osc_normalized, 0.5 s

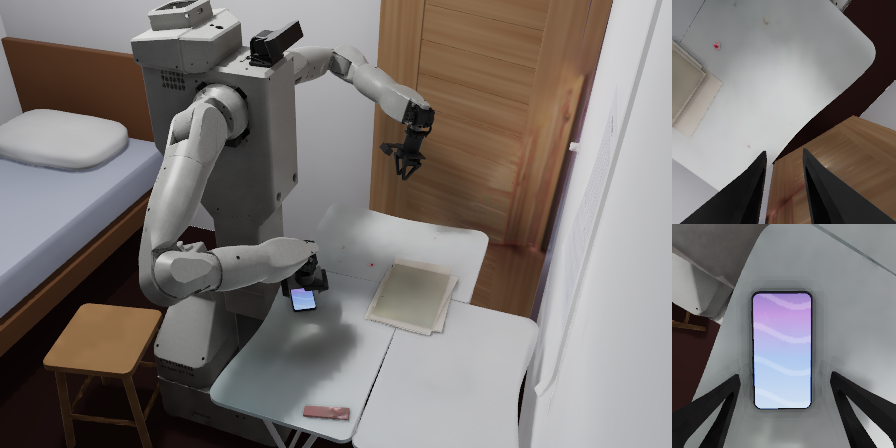R 251 -153 41, -19 32 -93, 86 52 0, 89. L 410 333 217, -20 -17 -97, -65 76 0, 35. Camera 860 -1506 1301, -29 77 -56, 94 35 0

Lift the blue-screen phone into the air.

[-0.019, 0.042, -0.122, 0.012, -0.017, 0.004, -1.00, 0.000, 0.000, 0.000, 0.000, 0.000, 0.000, 0.22]
